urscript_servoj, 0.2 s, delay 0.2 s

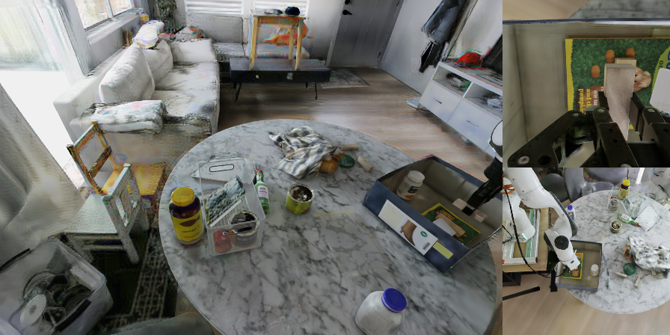R joints -10 7 -36 -143 15 148 -50, 326 -336 93, 2 4 -100, 15 99 4, 25. Camera 369 472 601, 59 -50 -63, -62 -78 5
servoj([-0.1703, 0.1271, -0.6201, -2.4914, 0.2654, 2.5881, -0.8711])
rq_move(183)

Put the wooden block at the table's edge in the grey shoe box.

servoj([-0.2262, 0.2975, -0.5539, -2.4251, 0.3994, 2.6742, -0.9716])
rq_move(253)
